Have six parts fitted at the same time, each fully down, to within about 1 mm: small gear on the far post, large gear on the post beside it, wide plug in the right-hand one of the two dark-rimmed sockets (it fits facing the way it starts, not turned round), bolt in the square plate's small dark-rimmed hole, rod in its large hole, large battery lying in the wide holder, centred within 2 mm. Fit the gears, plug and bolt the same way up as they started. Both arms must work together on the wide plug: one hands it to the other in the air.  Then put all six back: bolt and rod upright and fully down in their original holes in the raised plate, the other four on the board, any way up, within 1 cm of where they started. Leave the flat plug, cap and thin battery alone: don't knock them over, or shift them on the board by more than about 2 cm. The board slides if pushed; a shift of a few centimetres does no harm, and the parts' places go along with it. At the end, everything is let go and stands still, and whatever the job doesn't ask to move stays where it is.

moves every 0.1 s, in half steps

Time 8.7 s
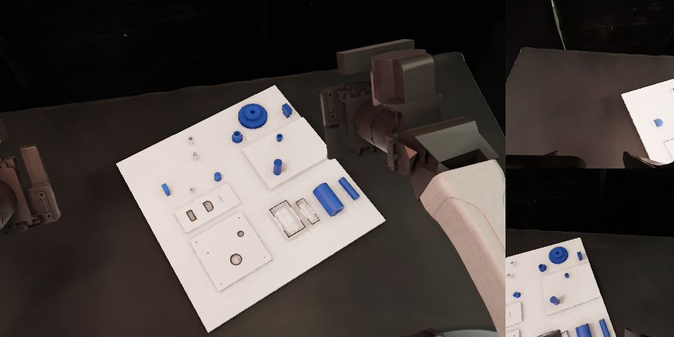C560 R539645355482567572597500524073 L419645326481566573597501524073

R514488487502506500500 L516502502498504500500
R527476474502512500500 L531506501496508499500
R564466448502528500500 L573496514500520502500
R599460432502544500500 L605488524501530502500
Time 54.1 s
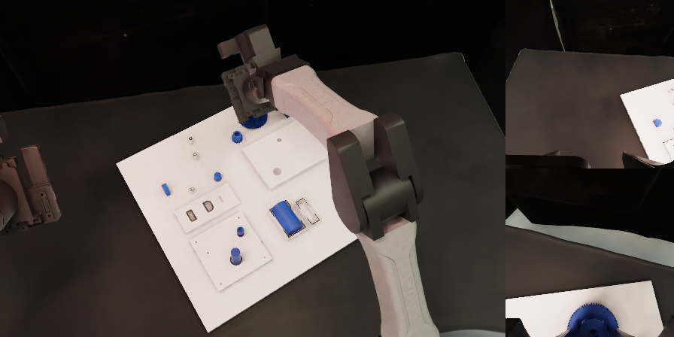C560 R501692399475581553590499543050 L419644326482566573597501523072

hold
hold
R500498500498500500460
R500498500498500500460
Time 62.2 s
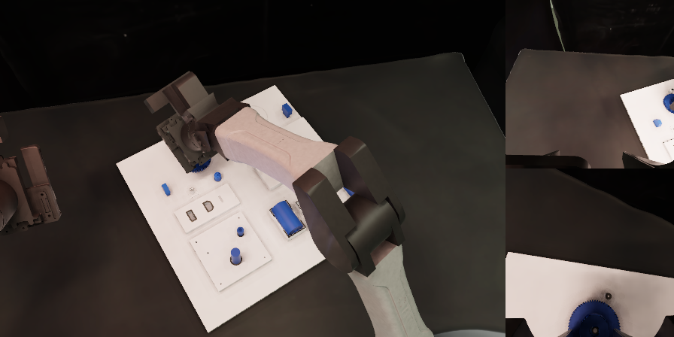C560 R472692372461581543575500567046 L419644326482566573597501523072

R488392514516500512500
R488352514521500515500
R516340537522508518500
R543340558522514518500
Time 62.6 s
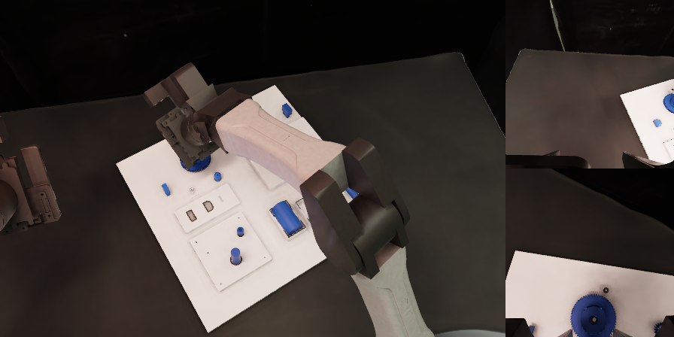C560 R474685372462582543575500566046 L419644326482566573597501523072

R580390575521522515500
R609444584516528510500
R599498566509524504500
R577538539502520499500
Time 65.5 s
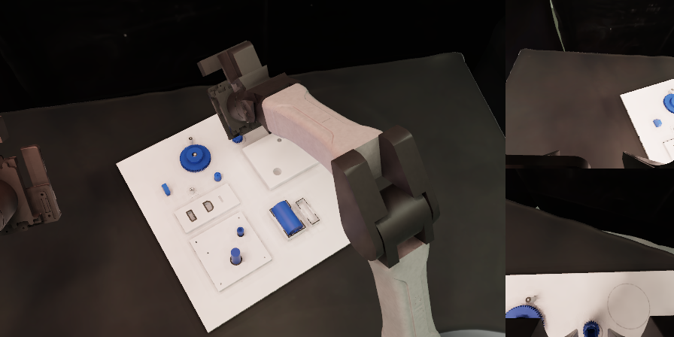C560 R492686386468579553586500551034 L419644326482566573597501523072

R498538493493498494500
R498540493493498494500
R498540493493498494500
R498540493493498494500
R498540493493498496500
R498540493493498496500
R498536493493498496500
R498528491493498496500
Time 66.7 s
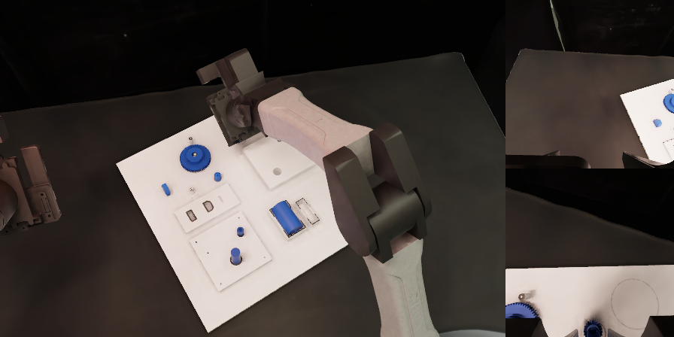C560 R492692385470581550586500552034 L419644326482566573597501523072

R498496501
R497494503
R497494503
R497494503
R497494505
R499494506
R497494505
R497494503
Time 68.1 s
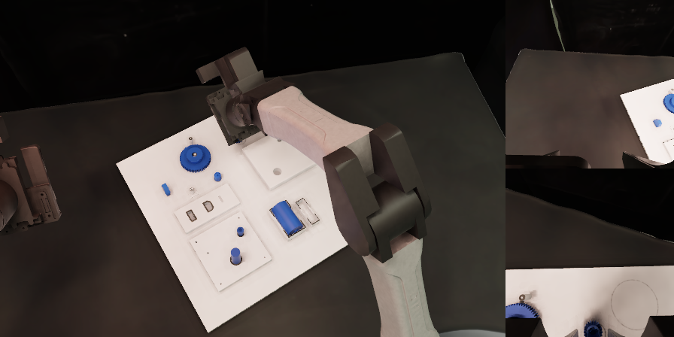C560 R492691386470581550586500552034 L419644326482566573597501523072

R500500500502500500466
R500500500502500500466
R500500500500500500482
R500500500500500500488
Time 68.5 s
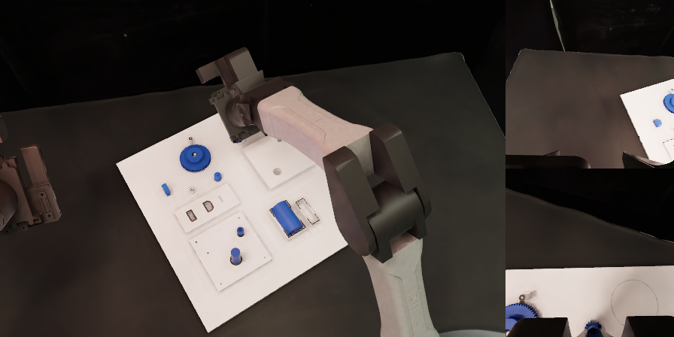C560 R492691386470581550586500552013 L419644326482566573597501523072

R500500500500500500488
R500500500500500500488
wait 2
R500476498503500503490
R500452498507500504490
R495404503515500508490
R488354507521498513490
R437360503527490517490
R387386499530482520490
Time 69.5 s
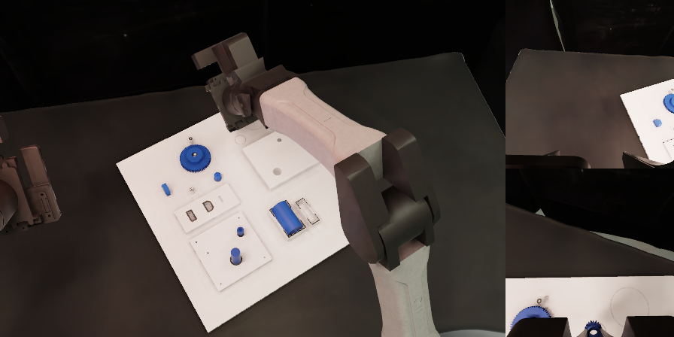C560 R488679387465576555584499554013 L419644326482566573597501523072

R374458475521478515490
R389522458510478509490
R437554470501486502490
R480580481495494497490
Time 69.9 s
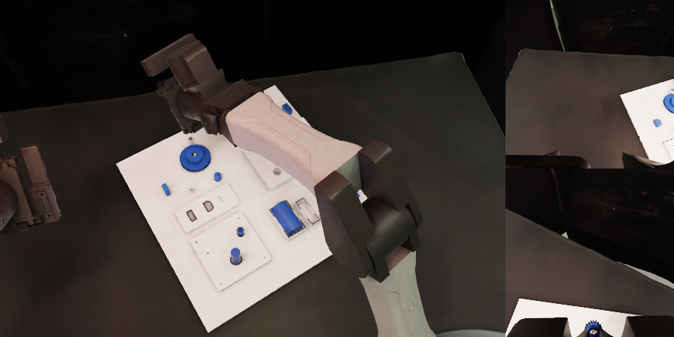C560 R467674383451565559577499564012 L419644326482566573597501523072

R508584485490498491490
R517572490490502491490
R516550492491502494490
R516538494493502494490
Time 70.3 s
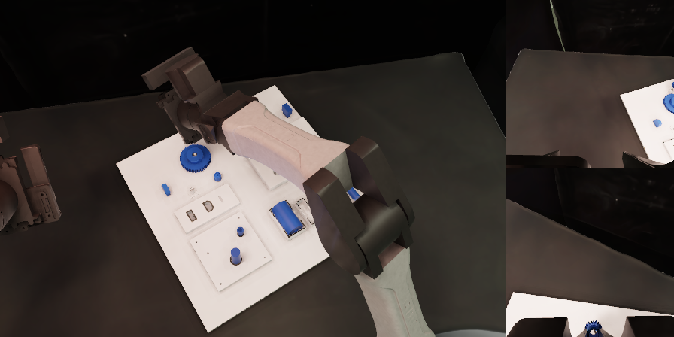C560 R468680382453567557577499564012 L419644326482566573597501523072

R516534494493502494490
R516534494493502494490
R516534494493502494490
R516534496493502494490
R516534496493502494490
R514530493493500496490
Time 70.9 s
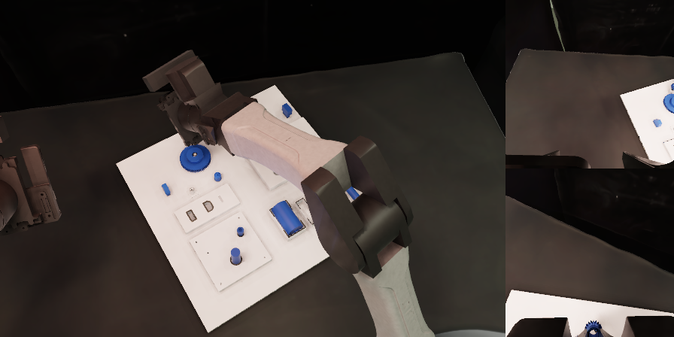C560 R468683382453568556576499564012 L419644326482566573597501523072

R510522494
R506508499
R504500501
hold
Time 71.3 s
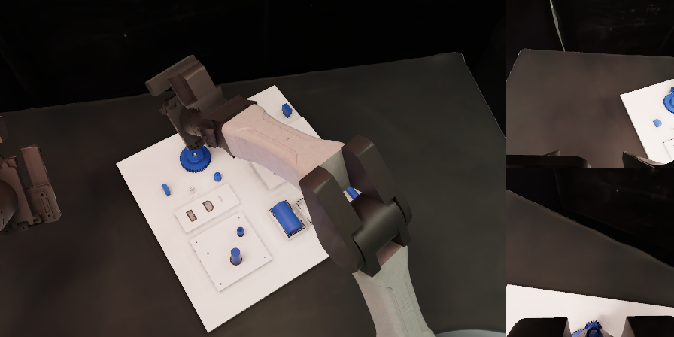C560 R469685381454570555577499564012 L419644326482566573597501523072

hold
hold
hold
hold
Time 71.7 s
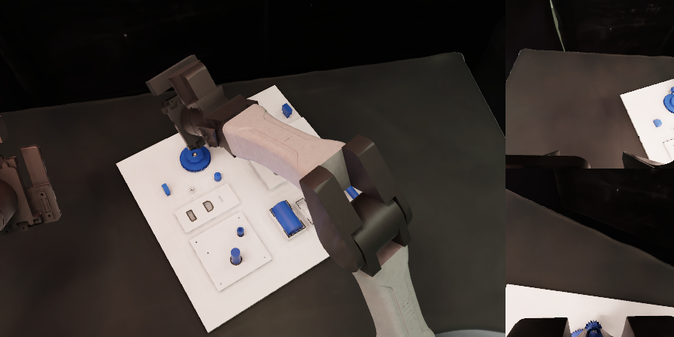C560 R469685381454570555577500564012 L419644326482566573597501523072

hold
R501502504
R502508507500502498490
R502510507
R501510504
R501508504
R501506504
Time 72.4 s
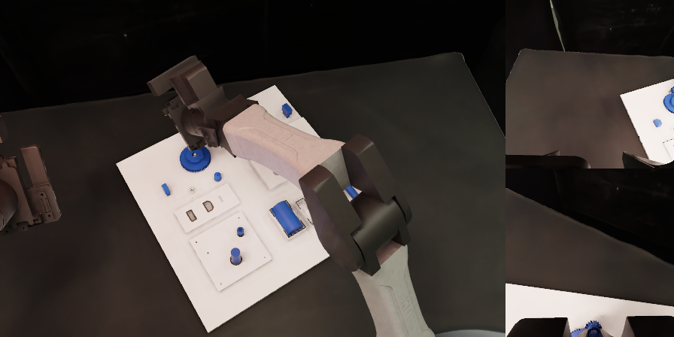C560 R469686381454570554577500564012 L419644326482566573597501523072

R501506504
R501506504
R501506504
R499504504
hold
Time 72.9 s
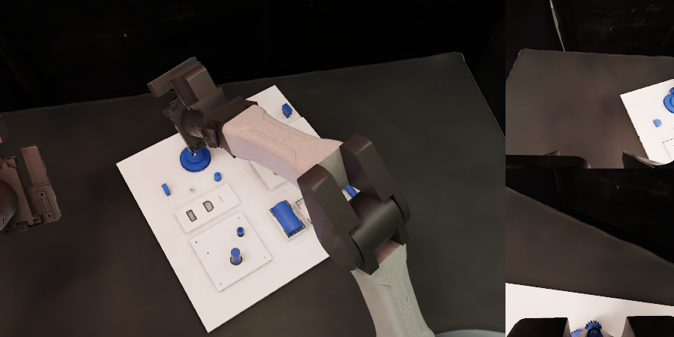C560 R469687381454571554577500564012 L419644326482566573597501523072

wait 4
R502510499499500498490
R507524496495500497490
R508528494495500497490
R508530494493500494490
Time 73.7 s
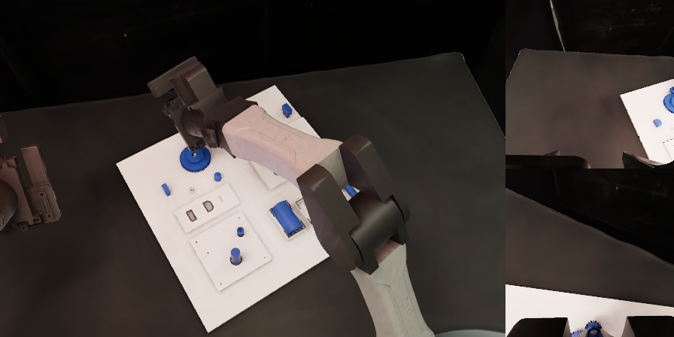C560 R469687382455570555577500564012 L419644326482566573597501523072

R508528494495500495490
R505524495
R502522499497500497490
R500518502498500500490
R498520501497500497490
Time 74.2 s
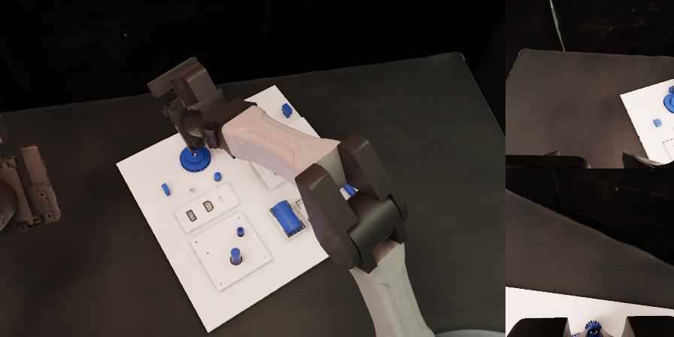C560 R469688382455570555577499564012 L419644326482566573597501523072

R500518500493500496490
R500512500488498491490
R500510502481498487490
R498510500481498487490
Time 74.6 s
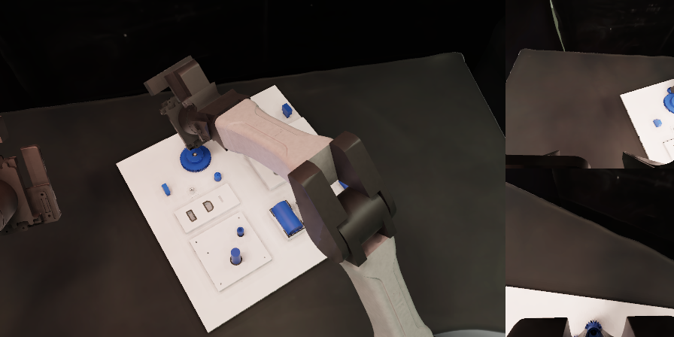C560 R469690383459576551577499564012 L419644326482566573597501523072

R498514500482498489490
R500516498485498492490
R503518497489498493490
R503518497493498496490
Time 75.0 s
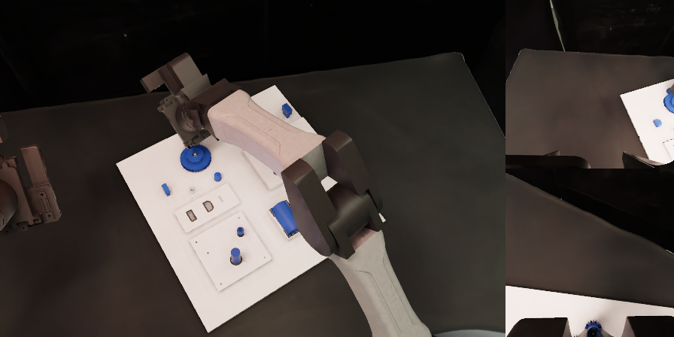C560 R469691383462580546577499564012 L419644326482566573597501523072

R503520497492498498490
R503520497494498499490
R503518497494498499490
R503520495495498497490
R503520495495498497490
R503520497495498497490
R503518497494498499490
R503518497494498499490
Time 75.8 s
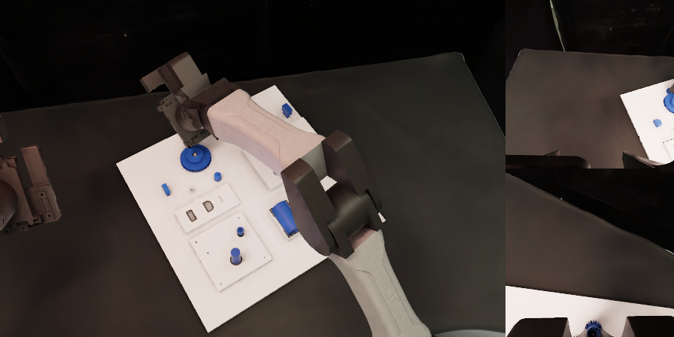C560 R469691383462580546577500564012 L419644326482566573597501523072

R503518495494498499490
R503518495495498497490
R503518495495500497490
R503518495
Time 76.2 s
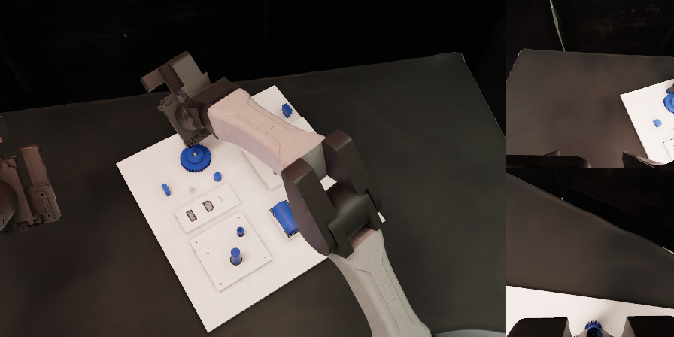C560 R469691383462580545577500564012 L419644326482566573597501523072

R503518495
R503518495
R500496498500500500518
R497474503503500503518
R495466505505500505516
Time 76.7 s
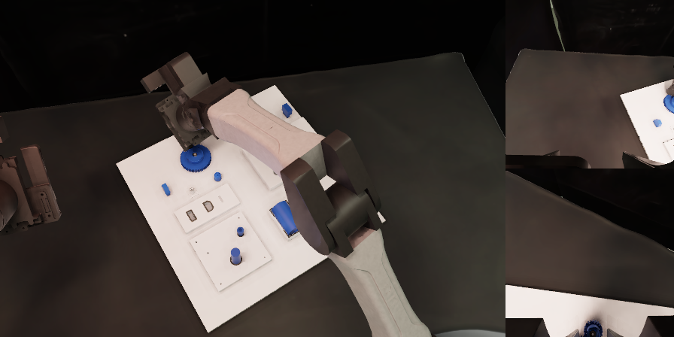C560 R469692383462581545577500564031 L419644326482566573597501523072

R489450510508500508500
R489432512510500509500
R489418510512500511500
R489372510515500514500
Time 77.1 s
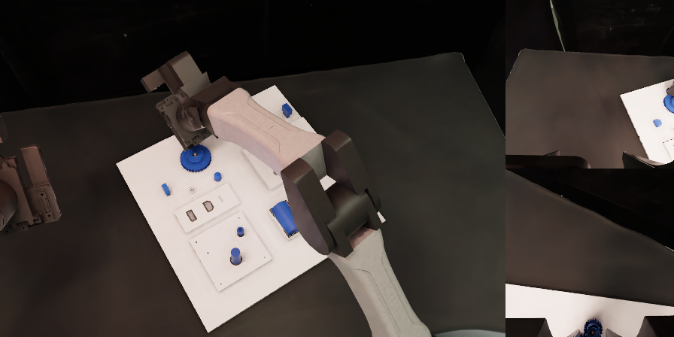C560 R469691382463582544577500564029 L419644326482566573597501523072

R492330508517500514500
R518318521526502521500
R542324531533504525500
R593368539538506528500
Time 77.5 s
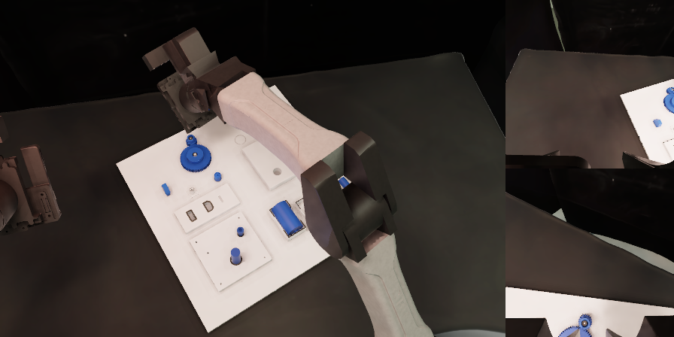C560 R473675386459575552578499563029 L419644326482566573597501523072

R633420539539506526500
R655468532536506521500
R654492526533504518500
R641498520532500520500
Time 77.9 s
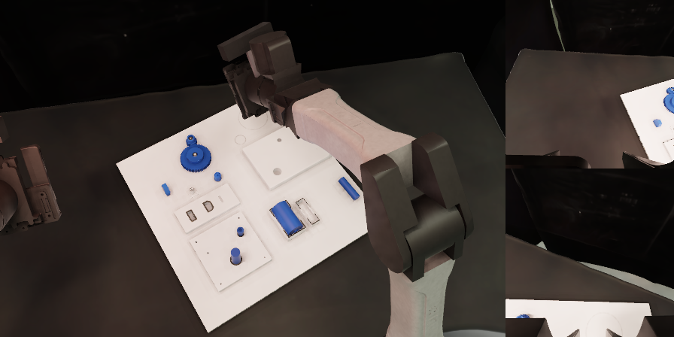C560 R500676396456557570584497555029 L419644326482566573597501523072

R629494519536498521500
R602508513532496520500
R579528505525494516500
R535528492514492512500
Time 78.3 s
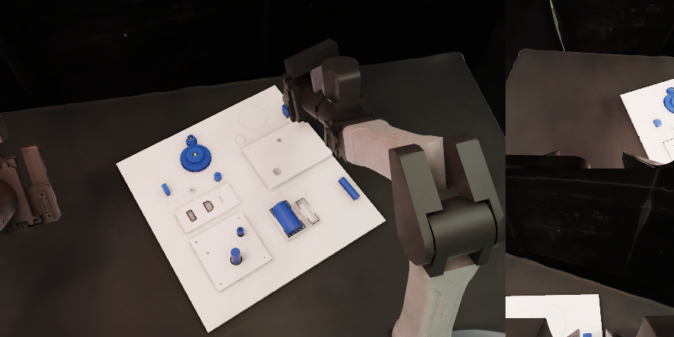C560 R521681402455539580587496550029 L419644326482566573597501523072

R502530484502490507500
R484518482497490503500
R482496487501492504500
R485482492505494503500
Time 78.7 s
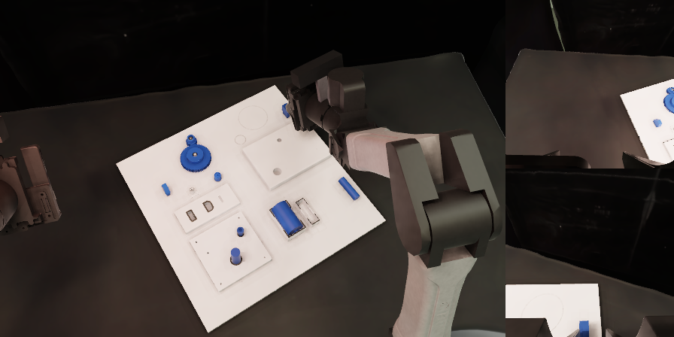C560 R522687401453540579586498552029 L419644326482566573597501523072

R487480493505494503500
R488482491503494503500
R488484491503494503500
R490484491
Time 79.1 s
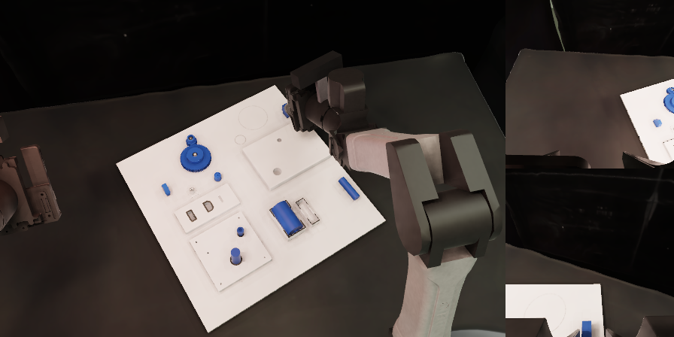C560 R521687400452540578585499553029 L419644326482566573597501523072

R493482496
R494480499
R494478501
R496478501
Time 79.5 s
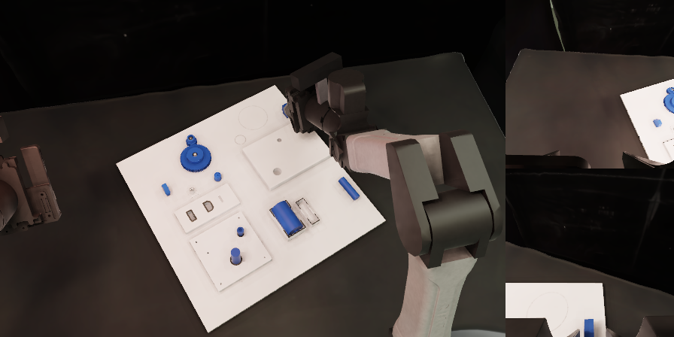C560 R521687400451540578584499554029 L419644326482566573597501523072

R496480501
R498488501
R498496500
hold
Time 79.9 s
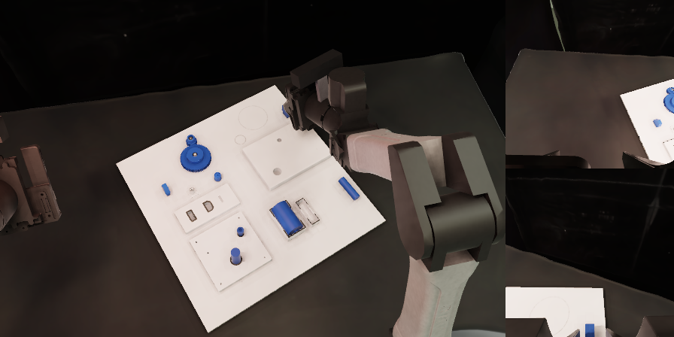C560 R520684400450538578584498554029 L419644326482566573597501523072

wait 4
R500516500498502500500
R498532500496502499500
R499542498494502499500
R499552496490502498500
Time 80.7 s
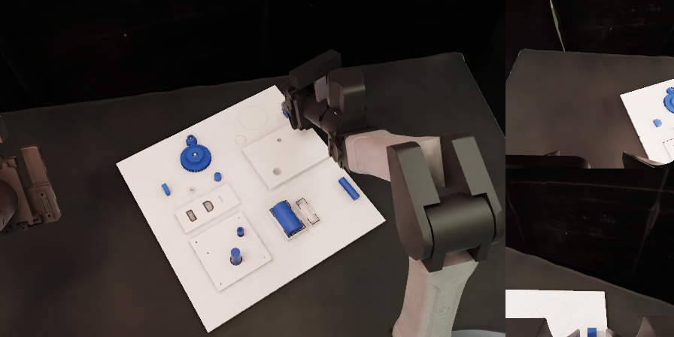C560 R519684400450536579584498555029 L419644326482566573597501523072

R501558496488502497500
R503560497488502497500
R503554497488502497500
R505546497490502498500
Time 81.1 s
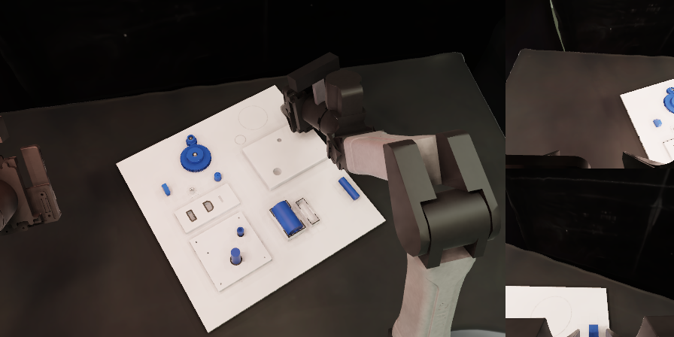C560 R519686400450537578584498555029 L419644326482566573597501523072

R505542497490502498500
R505542497490502498500
R505542497490502498500
R505542497490502498500
R504534499492502498500
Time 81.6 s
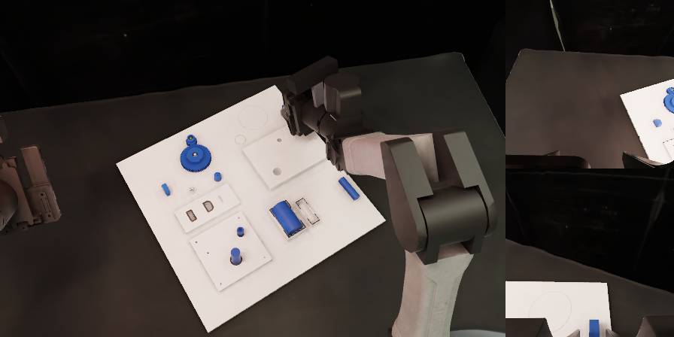C560 R519690400450540577584499555029 L419644326482566573597501523072

R504520499
R504506501
hold
hold
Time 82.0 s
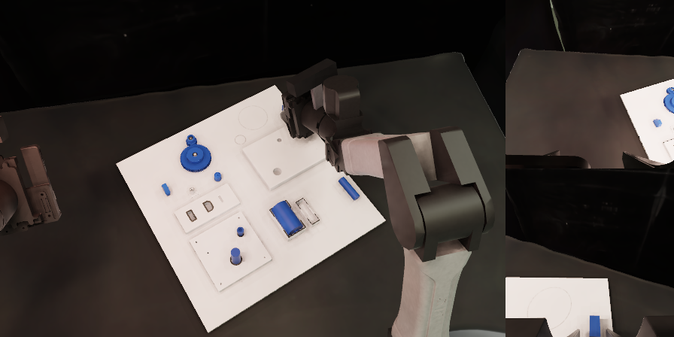C560 R519691399450541576584500555029 L419644326482566573597501523072

R501500502500502500470 L500500498500500500460
R501500502500502500470 L500500500500500500460
R502500500500502500486 L500500500500500500474
R500500500500500500491 L500500498500500500495
